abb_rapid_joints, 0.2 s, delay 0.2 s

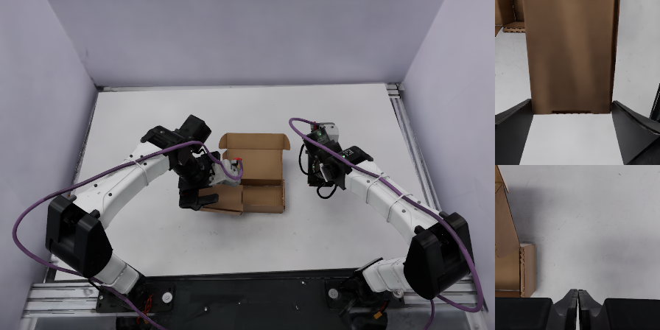R joints 27 78 60 -44 16 26, 284 -193 131, 53 -3 -85, -4 -100 1, 0. L joints -32 89 78 -68 17 56, 242 130 149, -1 -34 -94, -100 1 0, 83. Camera -176 -4 969, 52 0 -85, -2 -100 -1
T_ROB_R: MoveAbsJ [27.5,78.2,60.2,-44.1,15.7,25.6], vmax, fine, tool0;
T_ROB_R: g_MoveTo 0.0;
T_ROB_L: MoveAbsJ [-32.3,89.4,77.7,-67.6,17.0,56.3], vmax, fine, tool0;
T_ROB_L: g_MoveTo 83.4;

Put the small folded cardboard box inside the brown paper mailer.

T_ROB_L: MoveAbsJ [-37.1,95.7,84.3,-66.7,16.2,52.2], vmax, fine, tool0;
T_ROB_L: g_MoveTo 76.3;
